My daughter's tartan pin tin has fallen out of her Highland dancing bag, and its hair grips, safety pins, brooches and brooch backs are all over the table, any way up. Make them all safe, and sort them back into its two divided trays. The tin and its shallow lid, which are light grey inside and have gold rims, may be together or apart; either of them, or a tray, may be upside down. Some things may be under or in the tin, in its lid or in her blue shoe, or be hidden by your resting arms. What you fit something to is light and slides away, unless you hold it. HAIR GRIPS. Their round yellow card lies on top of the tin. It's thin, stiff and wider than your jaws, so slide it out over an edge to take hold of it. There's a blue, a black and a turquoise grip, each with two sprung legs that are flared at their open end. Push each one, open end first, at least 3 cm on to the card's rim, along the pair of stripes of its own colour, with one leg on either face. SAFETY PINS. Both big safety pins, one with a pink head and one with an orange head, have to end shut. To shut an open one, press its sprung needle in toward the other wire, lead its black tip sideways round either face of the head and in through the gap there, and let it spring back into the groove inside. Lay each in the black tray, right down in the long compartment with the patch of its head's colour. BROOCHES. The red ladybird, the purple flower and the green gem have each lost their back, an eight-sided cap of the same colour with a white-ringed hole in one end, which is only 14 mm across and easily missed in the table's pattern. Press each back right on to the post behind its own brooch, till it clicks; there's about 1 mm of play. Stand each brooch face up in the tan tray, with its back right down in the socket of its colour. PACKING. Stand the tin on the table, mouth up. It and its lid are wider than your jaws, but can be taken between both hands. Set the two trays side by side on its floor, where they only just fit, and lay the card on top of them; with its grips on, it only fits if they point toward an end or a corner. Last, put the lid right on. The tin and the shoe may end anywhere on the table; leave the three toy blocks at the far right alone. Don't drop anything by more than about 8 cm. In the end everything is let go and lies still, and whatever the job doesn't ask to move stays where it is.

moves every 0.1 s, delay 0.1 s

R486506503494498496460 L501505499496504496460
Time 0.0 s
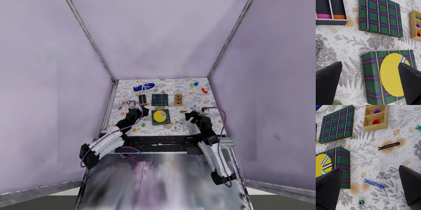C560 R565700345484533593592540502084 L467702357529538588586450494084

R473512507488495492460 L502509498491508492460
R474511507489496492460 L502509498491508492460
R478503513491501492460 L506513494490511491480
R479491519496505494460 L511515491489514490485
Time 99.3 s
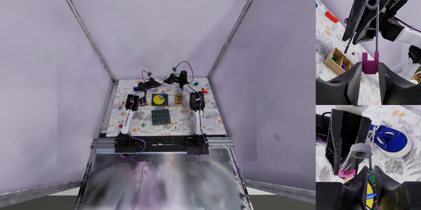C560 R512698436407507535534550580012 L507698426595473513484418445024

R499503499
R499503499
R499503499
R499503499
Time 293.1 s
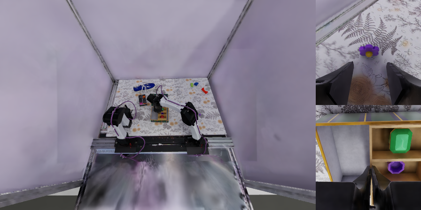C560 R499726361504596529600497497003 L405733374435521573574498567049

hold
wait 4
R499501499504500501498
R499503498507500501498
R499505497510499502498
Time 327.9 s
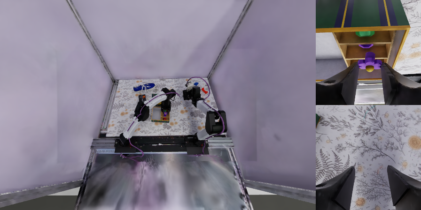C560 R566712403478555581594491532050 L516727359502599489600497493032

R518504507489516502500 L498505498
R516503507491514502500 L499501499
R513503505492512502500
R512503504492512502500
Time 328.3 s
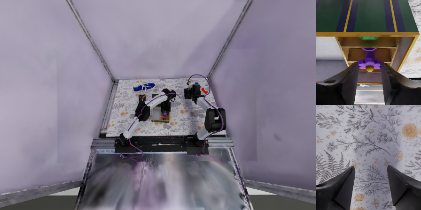C560 R570714404487564576598495521050 L515729358499599489600500493032

R512502506493512502500
R512501507493512501500
R512501506493512501500
R510501505495510501500
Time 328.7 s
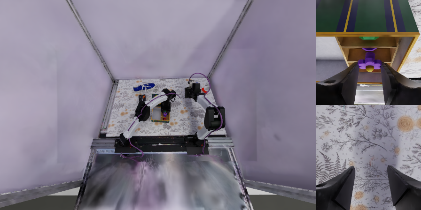C560 R573715405493568573599496514050 L515729358499599489600500493032

R507500503497507501500
R505500502498505501500
R503498504499504501500
R503497505500504501500
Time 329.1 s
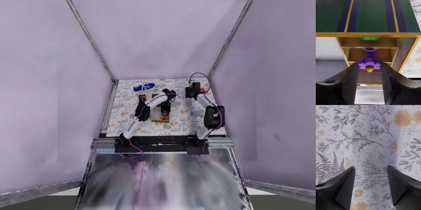C560 R574716404496572570599497510050 L515729358499599489600500493032

R503497506501504501500
R502498505501503500500
R502499503
R501498503
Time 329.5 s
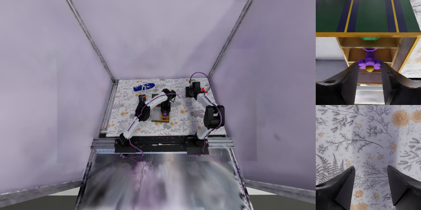C560 R575715405497572570600497507050 L515729358499599489600501493032

R500498502
hold
hold
hold
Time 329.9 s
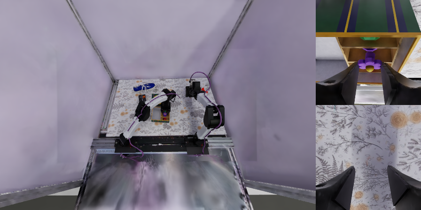C560 R575715406498571570600497506050 L515729358499599489600501493032

hold
L500502500499499499490
L499505500498499499490
L499507500498499499490
L502506500498499498490
L503506502499499498490
L503505503
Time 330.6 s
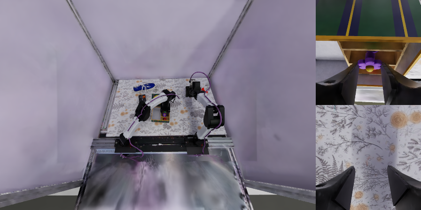C560 R575715406498571570600497506050 L514731357497599486600502493032

L503506504499499498490
L502508504
L502509504
L502510504
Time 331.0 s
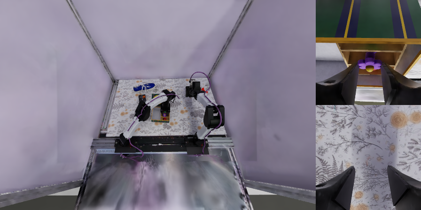C560 R575715406498571570600497506050 L514732357498599486600501493032

L502509503
L502508503
L502508503
L502508503
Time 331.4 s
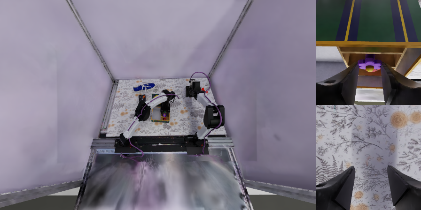C560 R575715406498571570600497506050 L514732357498599485600501494032

L502507502
L502507502
L502507501
L502507501
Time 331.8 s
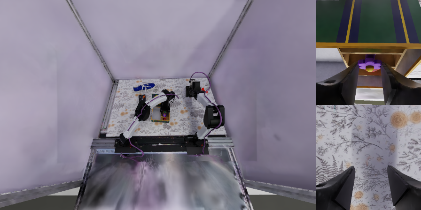C560 R575715406498571570600497506050 L514732357499599484600500494032

L502506501
L502506502
L501506502
L501506502
L501506503
L501506502
L501506503
L501505503
L501503504
L501501505501499499490
L501500506
L502501505
L502502504
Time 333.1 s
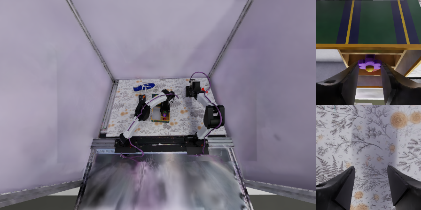C560 R575715406498571570600497506050 L514732357500599483600499494032

L502503504
L503504504
L502504504
L502504504
L502504504
L502504504
L502504504
L502504504
L502504504
L502504504
L502504504
L502504504
L502504504
L502504504
L503504504
L502502504
L502500505
L502498505
L502497505503500499490
L503497505503500499490
L502497505503500499490
L502497505503500499490
L502497505503500499490
L502497505503500499490
L502497505
L502497505
L502497505
L502497505
L502497505
L502497504
L502497504
L502497504
L503497505
L502497505
L499497497
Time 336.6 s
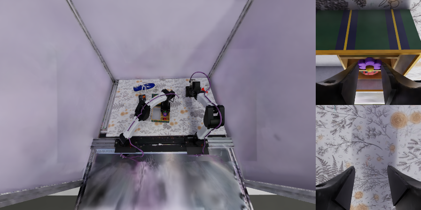C560 R575715406498571570600497506050 L516732360502599489600497494032

L495499491495499503490
L493499489494499503490
L493499489494499503490
L493499488494500503490
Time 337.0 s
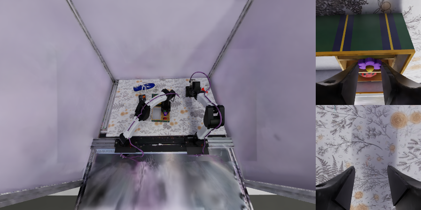C560 R575715406498571570600497506050 L517732362503600491600496494032

L493499488494500503490
L493499488494500503490
L493499488494499503490
L493499488494500503490
L494499489494500503490
L494499489495500503490
L495499491495500502490
L497498493496500501490
L498498496
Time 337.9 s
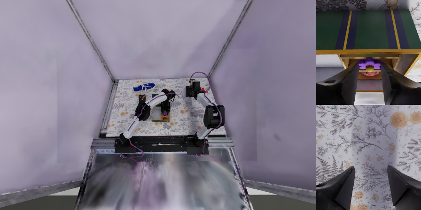C560 R575715406498571570600497506050 L515733360501599488600499494032

L500498498
L501498500
L502498501
L502498502
